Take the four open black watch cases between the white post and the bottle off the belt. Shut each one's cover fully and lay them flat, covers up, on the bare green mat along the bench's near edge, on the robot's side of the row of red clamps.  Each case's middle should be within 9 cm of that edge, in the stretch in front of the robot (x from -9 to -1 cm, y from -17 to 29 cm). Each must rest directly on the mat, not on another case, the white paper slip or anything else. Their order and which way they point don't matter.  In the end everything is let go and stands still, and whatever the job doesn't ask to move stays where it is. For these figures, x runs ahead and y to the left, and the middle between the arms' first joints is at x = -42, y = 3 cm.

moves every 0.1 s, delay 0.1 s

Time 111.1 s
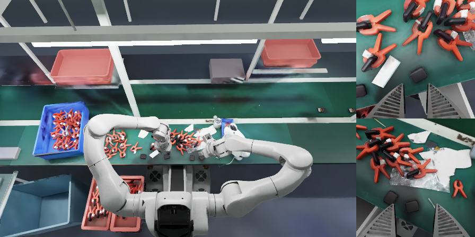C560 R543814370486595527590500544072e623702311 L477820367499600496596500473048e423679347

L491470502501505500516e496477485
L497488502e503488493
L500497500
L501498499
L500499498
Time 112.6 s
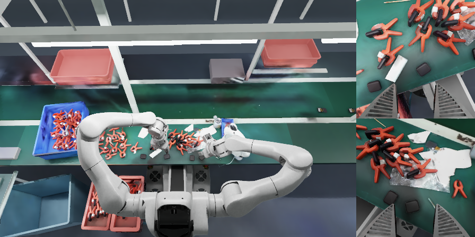C560 R543814370486595527590500544072e623702311 L474810367499600497595500468070e420671341

done
